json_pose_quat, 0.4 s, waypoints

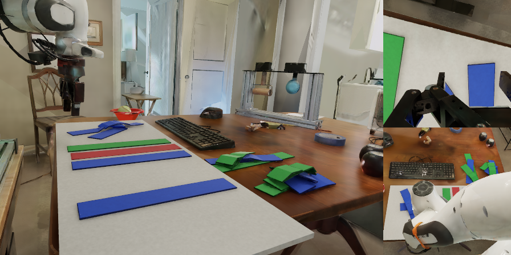R 236 220 100, -5 1 -100, -27 96 2, 71. Camera 199 -654 249, 46 86 -22, 89 -46 5
{"arm": {"position": [0.236, 0.220, 0.100], "rotation": [0.026, 0.135, -0.990, -0.006], "gripper": 0.071}}

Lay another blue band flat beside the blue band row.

{"arm": {"position": [0.241, 0.256, 0.039], "rotation": [0.001, 0.158, -0.987, -0.003]}}
